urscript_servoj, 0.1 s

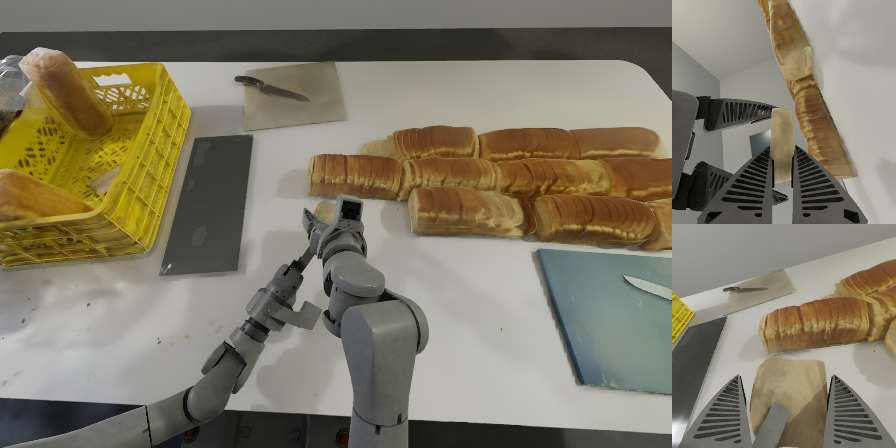R joints -50 -7 7 -123 44 -72 -24, 607 -200 126, 76 15 -63, -1 -97 -25, 114. L joints 34 4 70 -60 76 37 26, 573 -184 113, 86 -50 10, 25 25 -94, 24. Camera 235 -243 715, 52 5 -86, 4 -100 -3
servoj([-0.8722, -0.1301, 0.1175, -2.1544, 0.7753, -1.2639, -0.4136]) # right
rq_move(13) # right
servoj([0.5949, 0.0728, 1.2247, -1.0395, 1.3290, 0.6512, 0.4615]) # left
rq_move(204) # left

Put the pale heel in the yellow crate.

servoj([-0.8967, -0.1349, 0.1230, -2.1831, 0.7766, -1.2528, -0.4077]) # right
rq_move(10) # right
rq_move(207) # left
